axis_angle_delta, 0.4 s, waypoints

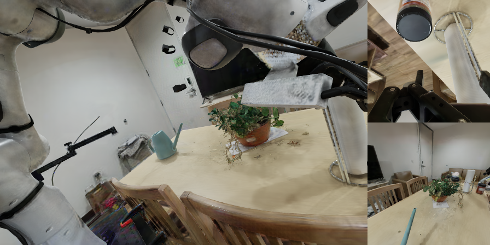R 565 -415 255, 53 -8 -85, 22 97 4, 73. Camera 159 -549 426, 47 85 -22, 75 -52 -40

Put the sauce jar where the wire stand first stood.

position: -1.2 -5.0 -7.8; rotation: 0.11 0.95 -0.29 15.5; gripper: 8.4
